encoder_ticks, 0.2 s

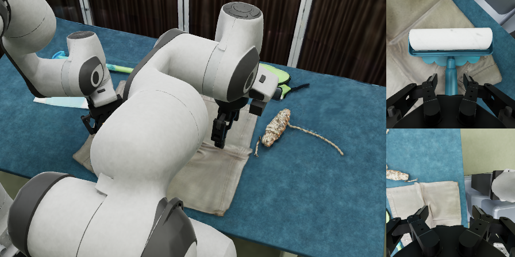R joints -1 -40 1 -155 1 112 45, 319 -250 303, -5 1 -100, -100 2 5, 85. L joints -20 11 4 -151 -32 152 98, 369 122 45, -16 -20 -97, -77 64 -1, 52. Camera -307 -431 1131, 57 24 -78, 39 -92 0
2040,1592,2054,288,2056,3323,2564,85,1821,2169,2088,332,1681,3775,3166,52

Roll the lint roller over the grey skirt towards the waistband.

2040,1592,2054,288,2056,3323,2564,85,1822,2213,2074,345,1653,3802,3185,42
